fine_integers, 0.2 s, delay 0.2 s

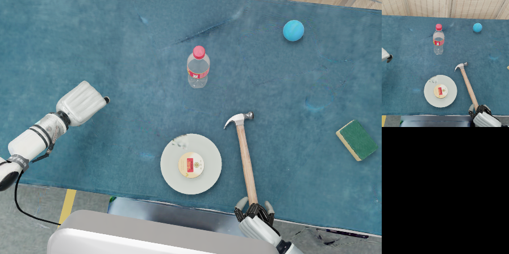R 231 -213 47, 59 -4 -81, 7 100 0, 48, tips -36 92 123, -53 133 137, -39 79 76, -54 83 61, -64 75 55. L 412 267 148, 1 3 -100, 77 -64 -1, 40, tips -3 86 132, 13 123 148, 18 84 88, 28 75 78, 50 74 68. Camera 225 -26 1107, 18 2 -98, 13 -99 0
23098,-21349,4668,839,25068,-333,4773,-3575,9246,12320,-5306,13330,13741,-3898,7938,7579,-5371,8304,6117,-6437,7478,5504,41185,26749,14776,-28255,-13332,-380,4019,-349,8592,13184,1305,12251,14779,1786,8399,8825,2844,7546,7768,5009,7422,6754

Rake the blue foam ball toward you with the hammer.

22949,-21123,3465,872,25088,-275,4536,-3576,9242,12325,-5307,13336,13742,-3896,7940,7574,-5373,8303,6121,-6437,7478,5504,41202,26741,14789,-28273,-13306,-398,4614,-361,8661,13097,1305,12242,14776,1785,8399,8824,2844,7546,7767,5009,7422,6754
